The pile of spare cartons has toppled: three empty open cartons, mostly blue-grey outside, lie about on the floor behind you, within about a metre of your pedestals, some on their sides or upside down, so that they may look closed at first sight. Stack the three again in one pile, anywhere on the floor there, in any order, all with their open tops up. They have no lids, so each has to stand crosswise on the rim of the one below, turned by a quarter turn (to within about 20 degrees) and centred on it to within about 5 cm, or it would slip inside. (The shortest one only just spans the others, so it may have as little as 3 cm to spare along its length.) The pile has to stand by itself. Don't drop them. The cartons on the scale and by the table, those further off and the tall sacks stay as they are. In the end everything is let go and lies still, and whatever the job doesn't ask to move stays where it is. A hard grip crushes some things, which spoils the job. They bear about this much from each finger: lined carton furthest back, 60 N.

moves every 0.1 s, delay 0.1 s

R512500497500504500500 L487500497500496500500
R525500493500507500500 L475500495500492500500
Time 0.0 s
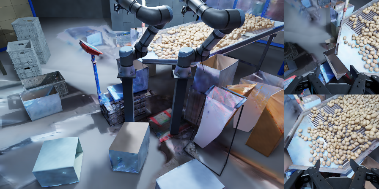C535 R605586690500588548600499501087 L451583694500587550600501498088

R558501481500518500500 L441500484500481500500
R587501469500527500500 L412500474500472500500
R613501450499537500500 L384500457500463500500
R630501434499544500500 L366500442500456500500
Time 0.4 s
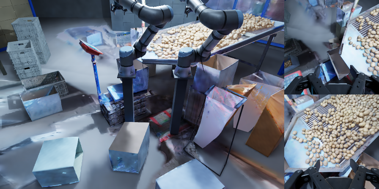C535 R617586687506588548599499488087 L440583691494587549599501511088

R634500414499548500500 L361500423500452500500
R633500399500551500500 L361500408500450500500
R622499382500552500500 L370500390500449500500
R612499370500552500500 L380500377500449500500
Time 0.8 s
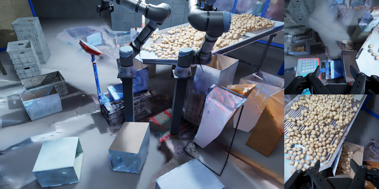C535 R649587669524588541588499452087 L407583674476587543588501548088

R596499357500553500500 L394501363500448499500
R582499347500553500500 L406502354500448498500
R563499339500553500500 L420506345500447495500
R547499333500553500500 L432508339501446493500
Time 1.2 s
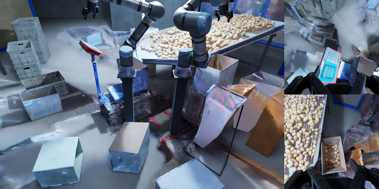C535 R674587637539588527559499419087 L380583643460587529560501580088

R528501328499553501500 L447512334502446491500
R513502326499553502500 L459515330503445489500
R494506326498553504500 L476518328504445488500
R481508327497553506500 L489521327505445487500
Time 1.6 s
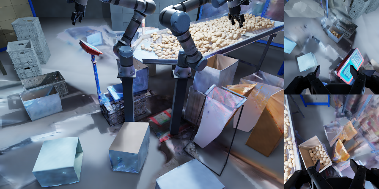C535 R684587596546588507518499402087 L365586604457590511518497598088

R463512330497554508500 L506524327506446486500
R450515333497554510500 L519526328507446486500
R433518339497553512500 L535529331508446486500
R420520345498553514500 L547532335508446486500
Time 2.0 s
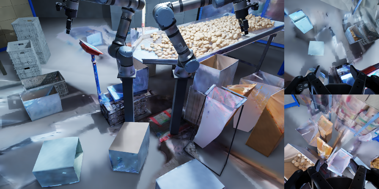C535 R679590555539591486474496404087 L365591562466594498473492596088

R405522355500552515500 L562535341509447486500
R393523364502551516500 L574537346509447486500
R380525376504550516500 L587539354510448486500
R370526387505550516500 L598541361510448486500
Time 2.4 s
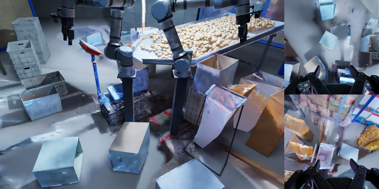C535 R658595519518594472436490424087 L378600524480598493433492574088

R359528401507549516500 L605543374511450487500
R351529413508548516500 L610543385511452488500
R343531429510547516500 L597538408509460490500
R338532442511546516500 L583532428507468492500
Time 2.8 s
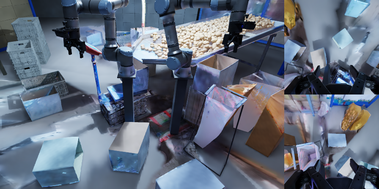C535 R627602493494596474413482454087 L402610493493600496408495539088

R342532458512543514500 L558522453505478494500
R348531471513541513500 L536513472503487496500
R376525483511533510500 L520507485502493498500
R403519491509525507500 L510503493501496499500
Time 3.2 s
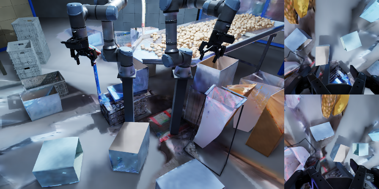C535 R589609480475596489405473486087 L418616479499600500402499519088

R437512496506516505500 L505501496
R462507498503509503500 L503501498
R480504499502505501500 L501500498
R490502499
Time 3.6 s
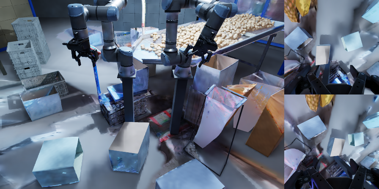C535 R571613479469595500405469500087 L420616478500600501401500516088

R495501500
R498500500
hold
hold
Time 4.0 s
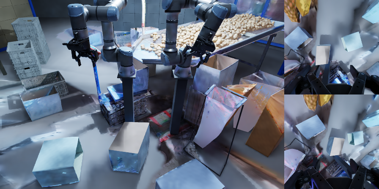C535 R569613478469595501405469501087 L420616478500600501401500516088

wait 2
R501508499498501500500
R500515498497502499500
R500540495493505497500
R500562492490507494500
R500588490486511491500
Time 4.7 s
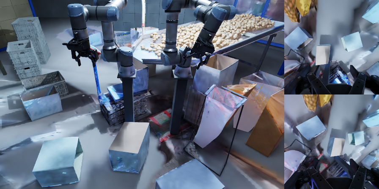C535 R569617478470595499405470504087 L420616478500600501401500516088

R500606487482513489500
R499617486480515487500
R499623486479516485500
R499623487479516484500
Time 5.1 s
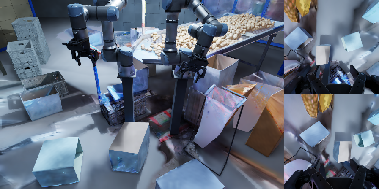C535 R570641474478597489403480517087 L420616478500600501401500516088

R499620488480515483500
R499616489481514482500
R499612490481514482500
R499609490482513481500
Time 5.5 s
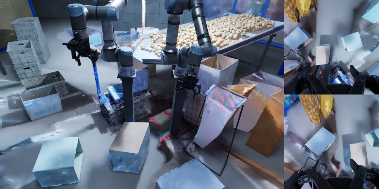C535 R570670470489596475405498531087 L420616478500600501401500516088

R499607490482513481500
R499607490483513480500
R499609490483513479500
R499613490483513477500
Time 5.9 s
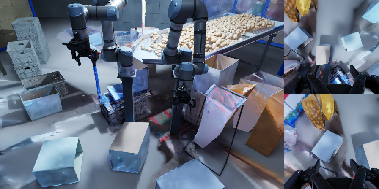C535 R570697466501592461410518540087 L420616478500600501401500516088

R500618490483513475500
R500622489483513474500
R500625489483513473500
R500627489484512472500
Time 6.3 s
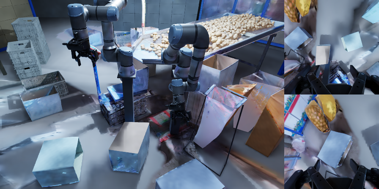C535 R570725462514584448421542546087 L420616478500600501401500516088

R499629490485512471500
R499630490486511471500
R499630490487511471500
R500630490489510471500
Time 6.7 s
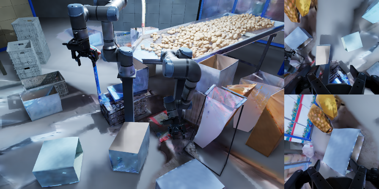C535 R570756458527572436439564546087 L420616478500600501401500516088

R500630490490509471500
R500620491492508473500
R500610492493507475500
R500583495495505481500
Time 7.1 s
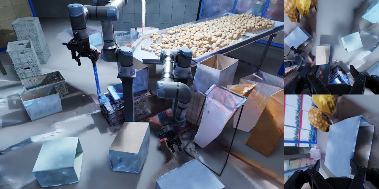C535 R570787455537558428460580544087 L420616478500600501401500516088

R500561497497504486500
R500537499499502491500
R500521500500501495500
R500511501
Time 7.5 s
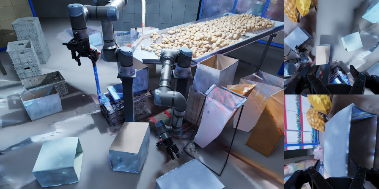C535 R570803454542551425473586543087 L420616478500600501401500516088

R500505501
R500503501
hold
hold
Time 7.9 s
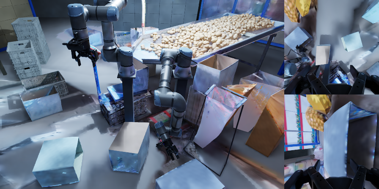C535 R570805454543550425474587543087 L420616478500600501401500516088

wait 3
R501505499
R502511497
R505525493
R507538489
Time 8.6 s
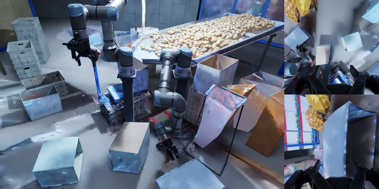C535 R570806454543550425474587543087 L420616478500600501401500516088

R512545483
R514547478
R518542472
R520536467
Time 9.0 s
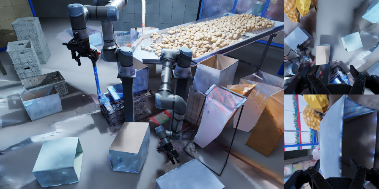C535 R572816450543550425474587543087 L420616478500600501401500516088

R519528468
R517522470
R513514478500500500460
R510508484500500500460
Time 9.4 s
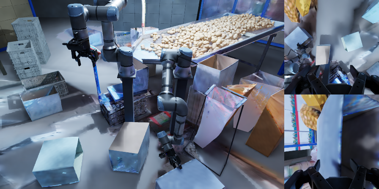C535 R576824443543550425474587543087 L420616478500600501401500516088

R508499488500500500460
R506493490
R507484488499500500460
R508476484499500500460
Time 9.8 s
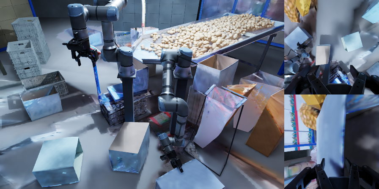C535 R578825440543550425474586543056 L420616478500600501401500516088

R511466480499500500460
R513459476499500500460
R515452473499500500460
R516447471499500500470
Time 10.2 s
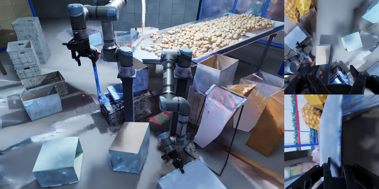C535 R581818436543550425475587543027 L420616478500600501401500516088

R516444471500500500476
R516441471500500500479
R515435472500500500482
R514431474500500501485
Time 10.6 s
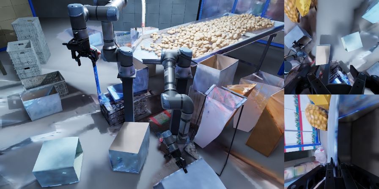C535 R584806429543550425475587543013 L420616478500600501401500516088

R512432479505500503488
R510434482509500506490
R507444488519500511490
R504454493527500516490
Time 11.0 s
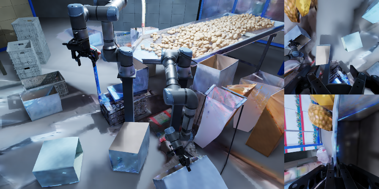C535 R587790424541554427473584547010 L420616478500600501401500516088

R502463497533500519490
R501468501536500521490
R500472503536500522490
R500474504536500522490
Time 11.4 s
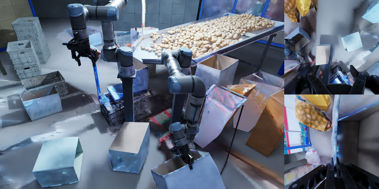C535 R587782423531576443462565566010 L420616478500600501401500516088

R500475504535500521490
R500476504534500520490
R500476504533500520490
R499476503532500519490
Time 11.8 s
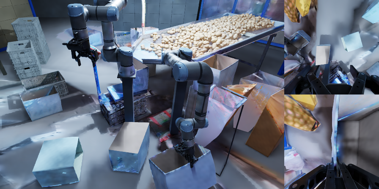C535 R587777424516594469454535581010 L420616478500600501401500516088

R500477501529500518490
R500478501527500516490
R500482500521500513490
R500485500515500509490
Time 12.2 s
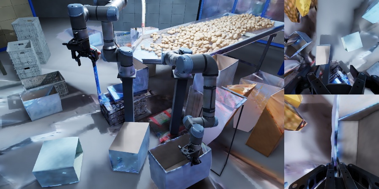C535 R587773425501600494451506587010 L420616478500600501401500516088

R501489499509500506490
R501492498505500503490
R501494497502500502490
R501496497
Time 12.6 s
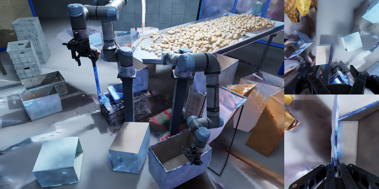C535 R587770425495600504451494587010 L420616478500600501401500516088

R501496497
R501497497
R501498498
hold
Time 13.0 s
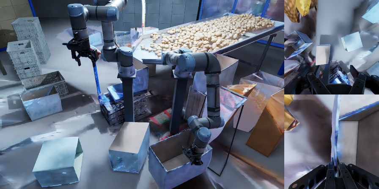C535 R587770425494600504451493587010 L420616478500600501401500516088

hold
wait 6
R496506500501498500490
R491511499501495500490
R477529496501488500490
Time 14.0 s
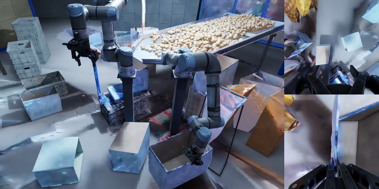C535 R587769424494600504450494587010 L420616478500600501401500516088

R463545494500482500490
R448562491500476499490
R437575489500471499490
R437581489501468499490
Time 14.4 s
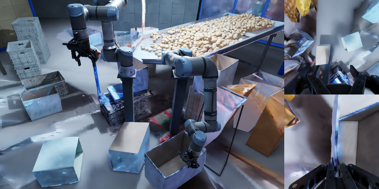C535 R580779423494600504439494579010 L420616478500600501401500516088

R439584490501466500490
R453578492501470500490
R465572495500476500490
R478559497500484500490
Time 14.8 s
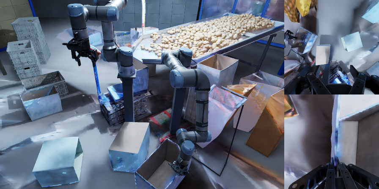C535 R566798420494600503420494560010 L420616478500600501401500516088

R487549499500490500490
R492536500500495500490
R496525500
R497516500
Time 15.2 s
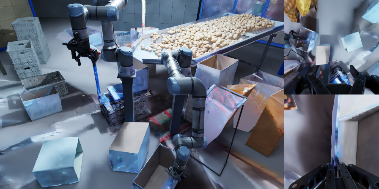C535 R562810419494600502414494551010 L420616478500600501401500516088

R498509501
R498505501
R499503501
R499502501
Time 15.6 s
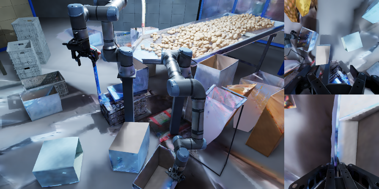C535 R562813419494600502414494551010 L420616478500600501401500516088

hold
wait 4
R500501499 L497509501
R500503499 L495518502500499502500
R499507499 L487543504501498505500
